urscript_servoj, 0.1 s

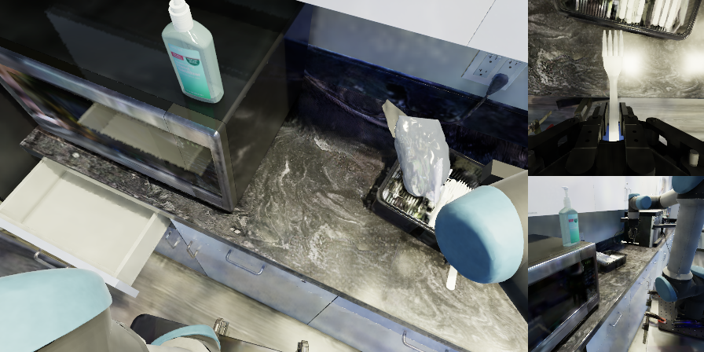R joints -235 -93 104 -101 -90 -44, 377 -303 448, -1 1 -100, -18 -98 -1, 14. Camera 158 -32 984, 48 11 -87, 23 -97 0
servoj([-4.1005, -1.6166, 1.8095, -1.7592, -1.5714, -0.7757])
rq_move(213)

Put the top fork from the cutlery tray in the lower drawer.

servoj([-4.1041, -1.6311, 1.8112, -1.7508, -1.5742, -0.7855])
rq_move(255)
